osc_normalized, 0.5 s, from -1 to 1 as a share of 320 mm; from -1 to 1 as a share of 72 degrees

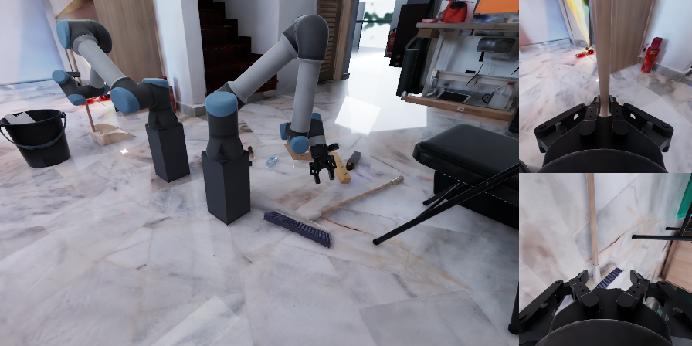R 300 -551 163, -34 -54 -77, -15 -78 61, 85. L -136 1040 364, 46 74 -50, 83 -55 -4, 16. Camera -615 -1039 770, 62 60 -49, 69 -72 0

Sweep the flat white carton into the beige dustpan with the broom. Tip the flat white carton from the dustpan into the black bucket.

[0.000, 0.000, 0.000, 0.000, 0.000, 0.000, -0.99, -0.002, 0.000, 0.003, 0.003, 0.000, 0.000, -0.31]
